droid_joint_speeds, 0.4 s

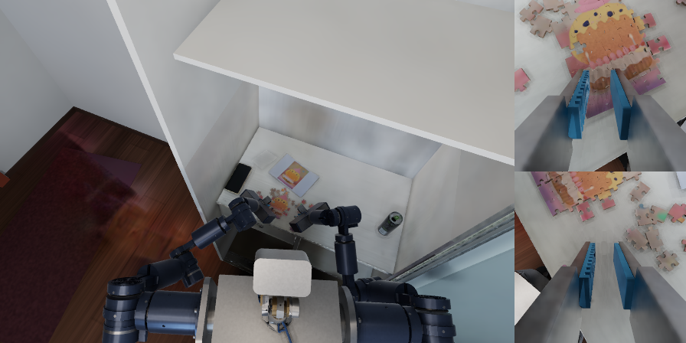R joints -75 104 78 -103 2 95 -25, 452 -107 54, 36 29 -88, 62 -78 0, 15. L joints -114 -106 144 -80 -6 74 -10, 499 22 34, 35 -41 -84, -75 -66 1, 17. Camera -83 37 1326, 51 3 -86, 5 -100 -1

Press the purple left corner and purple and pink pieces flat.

[-0.11, 0.00, 0.06, -0.29, -0.20, 0.13, 0.25, 0.83, 0.17, -0.41, 0.10, 0.19, 0.66, 0.34, -0.97, 0.83]
